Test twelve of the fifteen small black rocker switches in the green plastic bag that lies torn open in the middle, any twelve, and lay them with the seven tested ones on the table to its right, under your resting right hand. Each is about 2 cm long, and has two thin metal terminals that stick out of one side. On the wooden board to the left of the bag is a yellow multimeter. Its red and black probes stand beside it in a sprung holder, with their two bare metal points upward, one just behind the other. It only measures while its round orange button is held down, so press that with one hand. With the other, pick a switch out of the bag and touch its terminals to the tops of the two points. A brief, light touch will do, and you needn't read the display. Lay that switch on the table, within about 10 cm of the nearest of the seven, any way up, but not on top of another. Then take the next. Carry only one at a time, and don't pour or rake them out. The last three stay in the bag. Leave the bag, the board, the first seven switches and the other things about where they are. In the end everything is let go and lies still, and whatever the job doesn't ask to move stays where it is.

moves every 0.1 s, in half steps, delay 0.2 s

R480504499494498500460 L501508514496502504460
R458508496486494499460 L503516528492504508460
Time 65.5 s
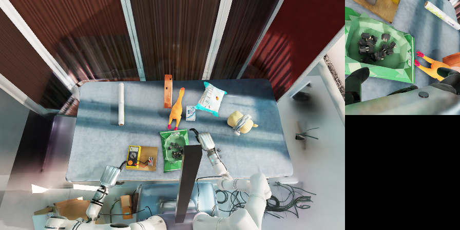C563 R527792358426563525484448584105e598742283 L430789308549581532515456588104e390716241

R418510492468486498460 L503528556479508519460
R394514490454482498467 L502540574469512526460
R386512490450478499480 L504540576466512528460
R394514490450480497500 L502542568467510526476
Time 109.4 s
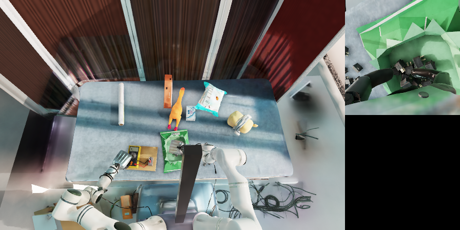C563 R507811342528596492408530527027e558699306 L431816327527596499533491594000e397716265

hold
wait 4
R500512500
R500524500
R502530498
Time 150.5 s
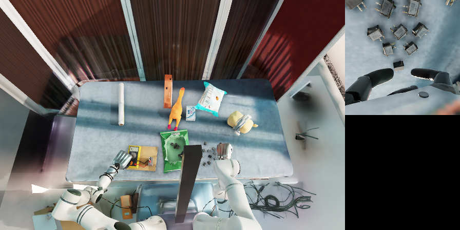C563 R574811347524595519489483598027e559726303 L431816327527596499533492594000e397716265

R367490517476464507500
R367488519476462507500
R365490517474460507500
R367488519476462505500
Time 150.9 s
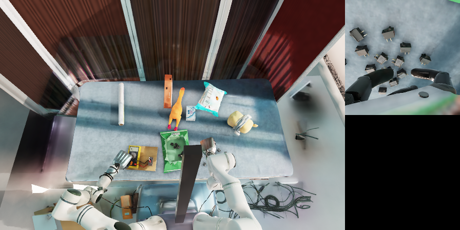C563 R548809350517598508465498594027e551710305 L431816327527596499533492594000e397716265

R367488519476464505500
R379492514480470505500e496470496
R393492514484476503500e498486498
R415506508486482503500
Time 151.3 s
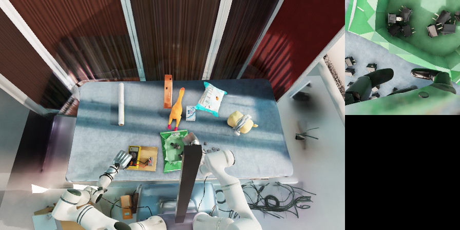C563 R522808354513599495442512581027e547699304 L431816327527596499533492594000e397716265

R436516507490484503500
R466528496492492502500
R486528495
R494516498
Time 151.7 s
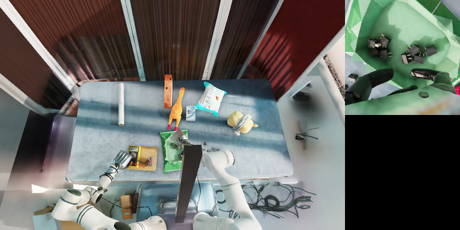C563 R507810356513599488432517572027e547700304 L431816327527596499533492594000e397716265

R498506498
hold
hold
hold
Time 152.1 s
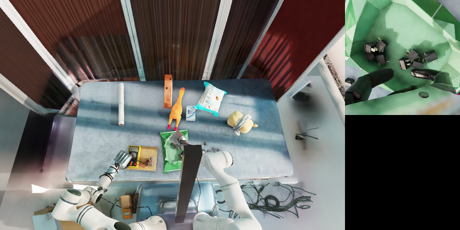C563 R506813356513598487432518571027e546703304 L431816327527596499533492594000e397716265

R498512500
R498524500
R498528498
R498526498
R498520500
R500514500
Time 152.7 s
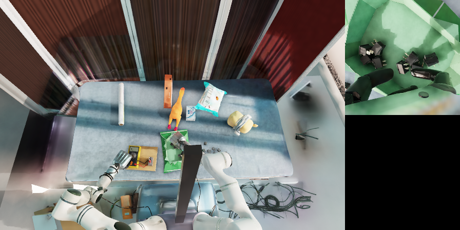C563 R506817356513598487432518571027e546707304 L431816327527596499533492594000e397716265

R500506500
R500504496
R500504494
R500504494
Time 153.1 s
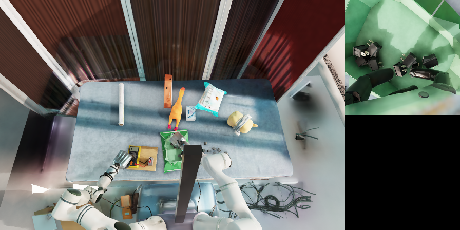C563 R506819357512598488432517571027e546710304 L431816327527596499533492594000e397716265

R500504494
R500504494
R500504496
R500504496
R506504504
R509504513
R513504515
R513504513
R512502507
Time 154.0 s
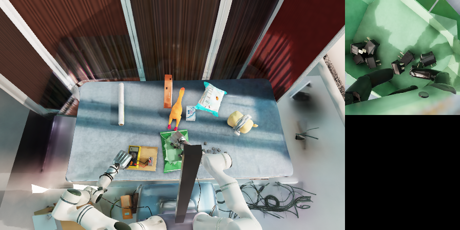C563 R506819358512599488432517571027e547710304 L431816327527596499533492594000e397716265

R510500503
R506490502500494502500
R504478504502490504500
R497476514509476511500
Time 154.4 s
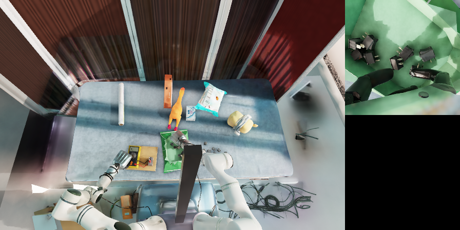C563 R507819359512598487431517571027e550711304 L431816327527596499533492594000e397716265

R491478524515462517500
R499488526515462515500
R499490528515464513500
R499496522514470507500
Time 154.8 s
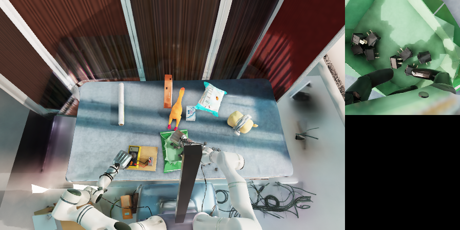C563 R505816360505600492419509559027e562714306 L431816327527596499533492594000e397716265

R501502512512476501500
R500500506506488500500
R500498506
R500496506
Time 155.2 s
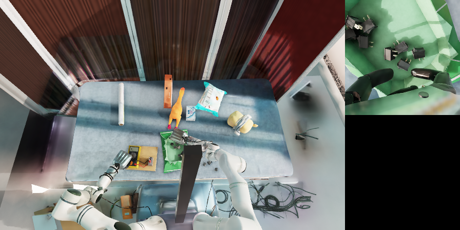C563 R504815363500600499411501545027e565720305 L431816327527596499533492594000e397716265

R500496504
R500494504
R500494504
R502494506
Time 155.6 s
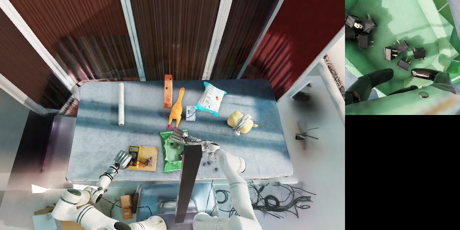C563 R505816363500600499410501544027e565721305 L431816327527596499533492594000e397716265

R500496506
hold
hold
hold
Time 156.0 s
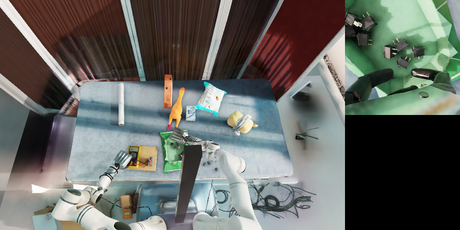C563 R505815364500600500410500544027e565721304 L431816327527596499533492594000e397716265

hold
R498518496
R496536494
R498540492
R500532496
R502516498
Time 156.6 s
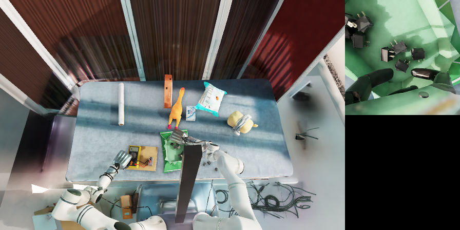C563 R504819364500600500410500544027e563724304 L431816327527596499533492594000e397716265

R502508496
hold
hold
R502502500500500500470
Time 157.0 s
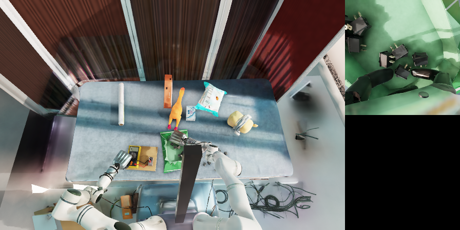C563 R504822363501600500410500544027e562728302 L431816327527596499533492594000e397716265

R502502500500502500470
R500502500500500500483
R500500498498500500483
R502480500500500500483
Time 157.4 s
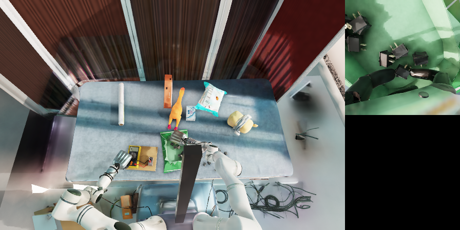C563 R504822363500600500410500544021e562727303 L431816327527596499533492594000e397716265

R500460500
R475430487499506510490
R452416467499510518490
R423424442493514528490
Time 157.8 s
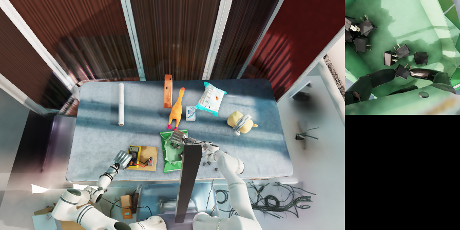C563 R504817362500600500410500544021e564723304 L431816327527596499533492594000e397716265

R415440435490518532490
R410450425490518534490
R410450425490518534490
R416456429492516530490
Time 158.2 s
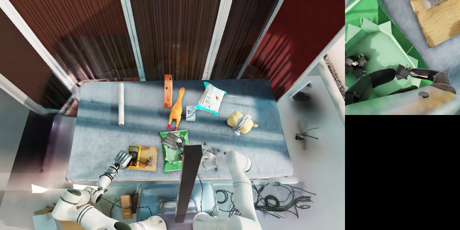C563 R489804350484599499415486551021e569717305 L431816327527596499533492594000e397716265

R425460440495514526490e474530495
R441470451495510518490e476528495
R450476459495506514490
R463486474497504510490
